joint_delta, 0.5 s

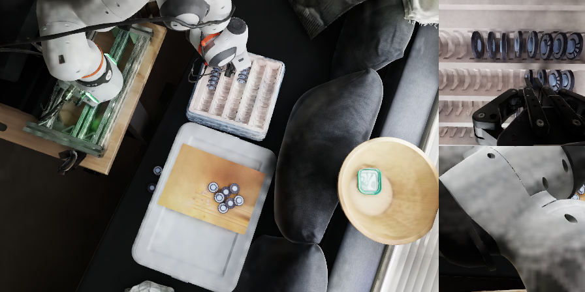R joints 34 59 0 -120 -22 177 53, 377 298 -211, -1 -1 -100, -5 100 -1, 11. Camera 553 -318 1200, -7 20 -98, 94 34 0

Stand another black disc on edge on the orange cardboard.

R464433514439505503499501
